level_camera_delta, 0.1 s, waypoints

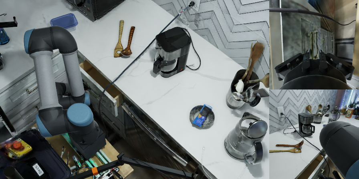R -296 1791 1071, 64 69 33, -52 71 -48, 30. Camera 1645, 0 85 52, 100 0 0

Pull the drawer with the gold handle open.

R473499473498500500501
